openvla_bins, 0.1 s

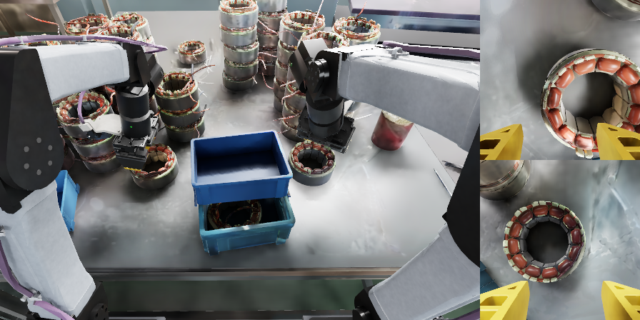R 186 -43 582, 30 30 91, 84 38 -40, 47. L -234 -9 619, -20 65 74, 6 -74 67, 49. Camera 556, -1 -68 -74

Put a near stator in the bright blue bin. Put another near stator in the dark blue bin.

135 132 136 128 133 132 131 128 128 128 128 128 128 135
